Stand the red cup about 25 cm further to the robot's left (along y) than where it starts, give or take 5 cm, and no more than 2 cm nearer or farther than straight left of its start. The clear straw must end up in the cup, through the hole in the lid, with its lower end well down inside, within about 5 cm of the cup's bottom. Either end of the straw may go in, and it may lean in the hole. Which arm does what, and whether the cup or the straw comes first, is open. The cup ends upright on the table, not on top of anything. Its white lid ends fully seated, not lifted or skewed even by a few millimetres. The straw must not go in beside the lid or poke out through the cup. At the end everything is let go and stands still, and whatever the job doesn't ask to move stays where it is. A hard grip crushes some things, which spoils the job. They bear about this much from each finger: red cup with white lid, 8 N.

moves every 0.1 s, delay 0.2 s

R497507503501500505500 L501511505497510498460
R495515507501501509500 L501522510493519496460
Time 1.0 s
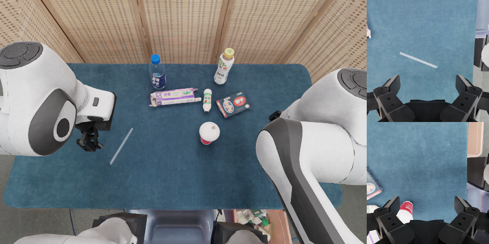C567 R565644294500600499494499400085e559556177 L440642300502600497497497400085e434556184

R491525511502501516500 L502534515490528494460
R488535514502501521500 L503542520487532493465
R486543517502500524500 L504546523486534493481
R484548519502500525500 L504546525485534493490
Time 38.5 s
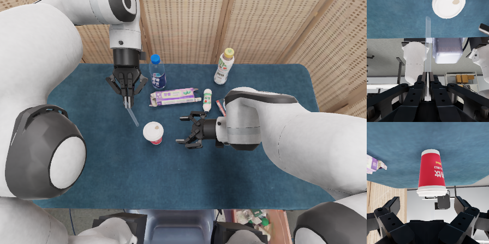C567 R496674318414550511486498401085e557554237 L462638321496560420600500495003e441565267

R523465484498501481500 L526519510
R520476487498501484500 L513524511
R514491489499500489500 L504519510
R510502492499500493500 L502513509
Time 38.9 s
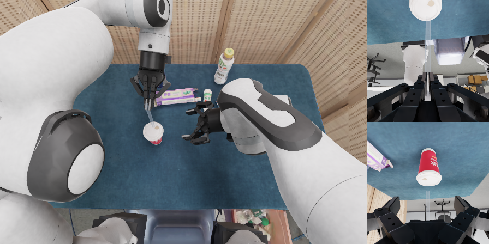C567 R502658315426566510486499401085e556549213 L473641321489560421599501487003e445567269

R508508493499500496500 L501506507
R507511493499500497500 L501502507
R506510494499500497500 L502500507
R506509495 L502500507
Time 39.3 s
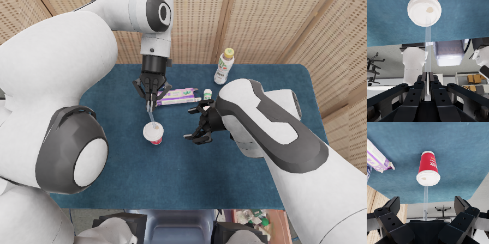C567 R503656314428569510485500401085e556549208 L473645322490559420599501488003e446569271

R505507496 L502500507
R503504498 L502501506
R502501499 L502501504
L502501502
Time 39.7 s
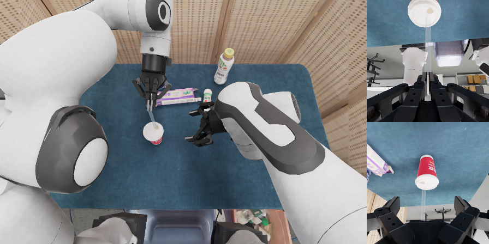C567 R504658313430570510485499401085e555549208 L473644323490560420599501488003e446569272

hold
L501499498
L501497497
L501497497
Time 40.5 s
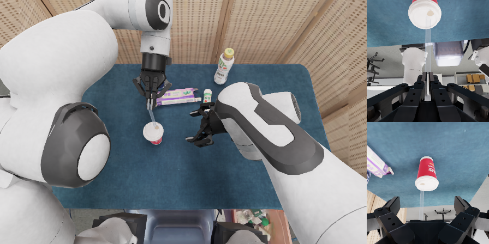C567 R504658313430571510485499401085e555549208 L473645324490559420599501489003e446570273

hold
hold
hold
hold
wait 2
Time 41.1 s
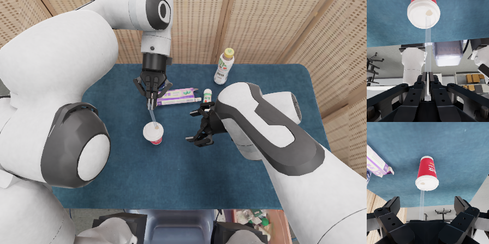C567 R504658313430571510485500401085e555549208 L474645324491559420599500489003e446570273

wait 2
L500502499
L501505499
L501507499
L501508500501501500497
L501508500
L501507501
L501507502
L501506502
L501506502
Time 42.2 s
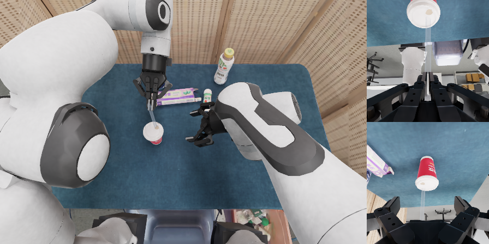C567 R504658313430571510485500401085e555549208 L474645323491558419599500489003e446570273

L501505501
L500504501
L500502500
hold
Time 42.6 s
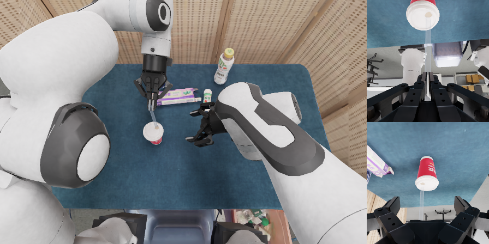C567 R504658313430571510485500401085e555549208 L474646324491559420599500489003e446570273

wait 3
L498500501
L498500501
L497502501
L497504501
L497506500
L497508500
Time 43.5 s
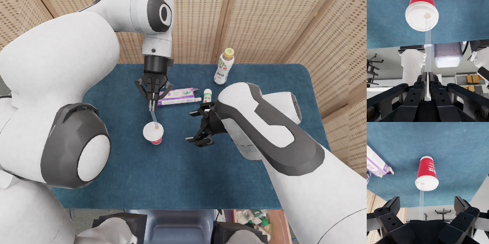C567 R504658313430571510485499401085e555549208 L475647324491560420599500489003e446570273

L496508500
L496509500
L496509500
L496509501
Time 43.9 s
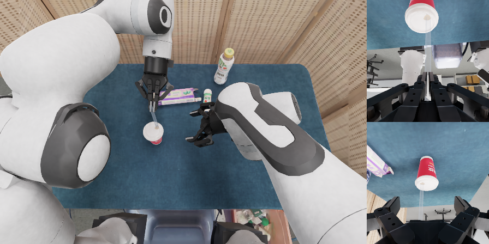C567 R504658313430571510485499401085e555549208 L475649323491560420599500489003e446570273

L496507501
L496505502
L496504502
L496503502
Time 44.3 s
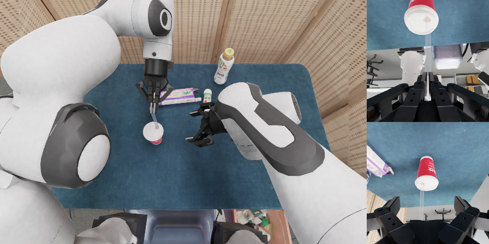C567 R504658313430571510485499401085e555549208 L475650323491560420599500489003e446570273

L496503502
L496503502
L497503502
L498502502
L500502501
L501502501
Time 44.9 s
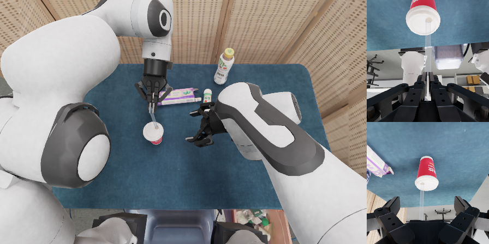C567 R504658313430571510485499401085e555549208 L474650323491560420599500488003e446570273

L501501501
hold
hold
hold
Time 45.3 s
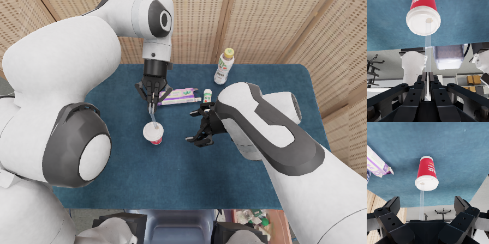C567 R504658313430571510485499401085e555549208 L474651323490559420599500488003e446570273

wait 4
L502504501
L502510501
L503519500499500501497
L503527499
L502534498499500502497
L502537497499500503497
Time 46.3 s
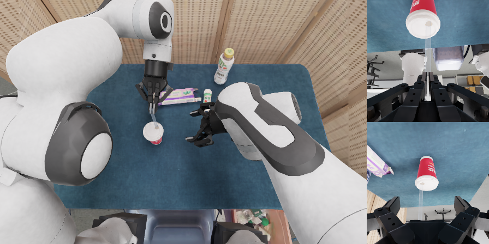C567 R504658313430571510485499401085e555549208 L474654324490560420599500488003e446572275

L501537496499499503497
L500535495499499504497
L499531494499499504497
L499527494499499504497
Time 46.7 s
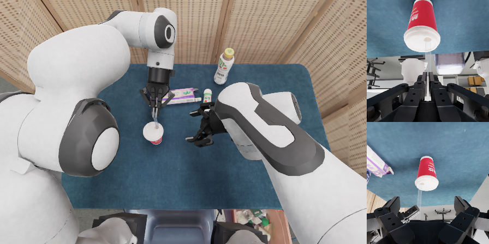C567 R504658313430571510485499401085e555549208 L475665325489559420599502487003e448576278

L499520494500499503497
L500514495500498503497
L500508495
L499504495
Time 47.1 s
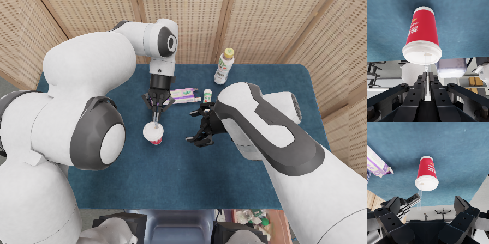C567 R504658313430571510485499401085e555549208 L475673325488558419599503487003e449578280

L499502495
L500501495
L500501495
L500501495
L500501495
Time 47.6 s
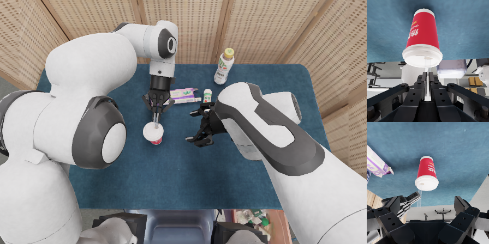C567 R504658313430571510485499401085e555549208 L475674325488558419599503487003e449579281

L500500495
L500498497
L500497498
L500496499
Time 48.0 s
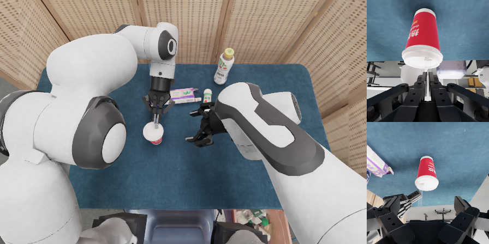C567 R504658313430571510485499401085e555549208 L475675324487557419599505488003e449579281

L500497499
L501498499
hold
hold
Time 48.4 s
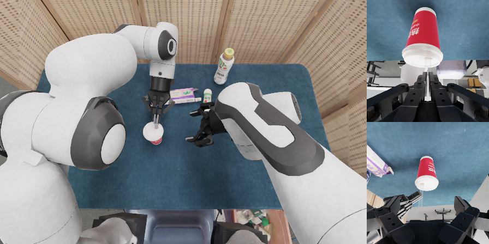C567 R504658313430571510485499401085e555549208 L474674323487558419599505488003e449578280

hold
hold
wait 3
L501500501500500499537
L501500501500500499537
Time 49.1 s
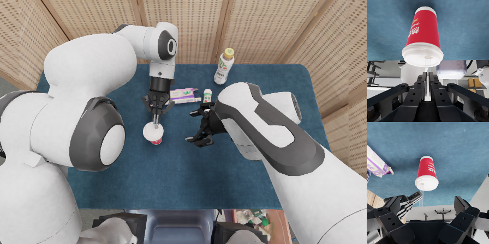C567 R504658313430571510485499401085e555549208 L474674323487558419599506488003e449578280

L501500501500500499536
L501500500500500499523
L501500500500500499510
hold
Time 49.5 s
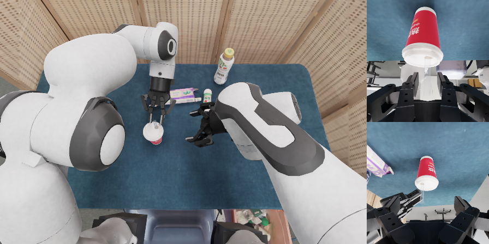C567 R504658313430571510485499401085e555549208 L474674323487558420599506488040e449578280

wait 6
L500492503
L501485506
L502473512
L502463516
L502457519
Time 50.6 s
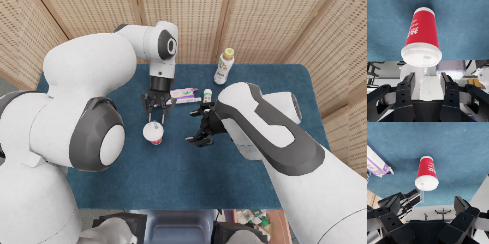C567 R504658313430571510485499401085e555549208 L475672324488559420599504489040e449577280

L503457520
L503463517
L502470515
L501482510
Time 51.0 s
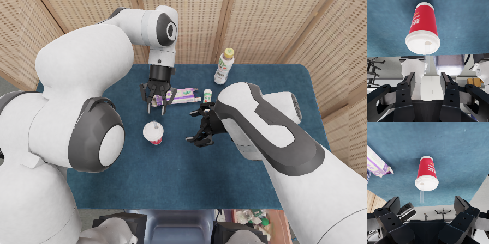C567 R504658313430571510485499401085e555549208 L476660329488559420599504488040e449577279

L501492507498500502500
L501498504497500502500
L500501503497500502500
L500501503497499502500
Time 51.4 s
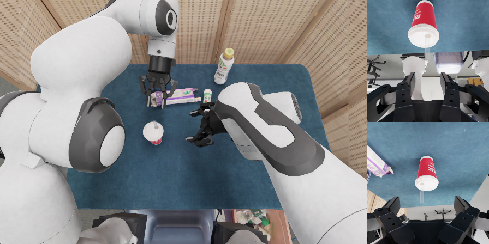C567 R504658313430571510485499401085e555549208 L476655331488560421599503488040e449577279

L500501504497499502500
L500500504
L501500504
L501500502
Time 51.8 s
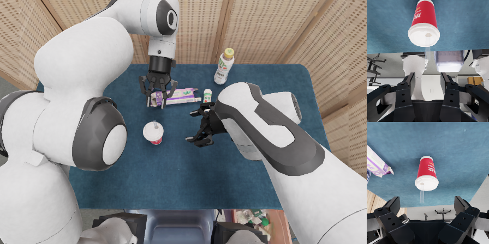C567 R504658313430571510485499401085e555549208 L476656331488558420599504488040e449579281

hold
L501498499
L500498499
L500498499
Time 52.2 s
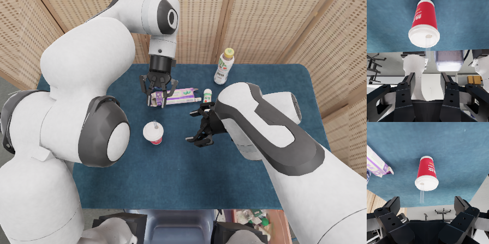C567 R504658313430571510485499401085e555549208 L476656332488557419599505488040e450581282

L499499498
L499499498
L499499498
L499499498
L499499498
L499499498
L499499498
L499499498
L499499498
L499500498
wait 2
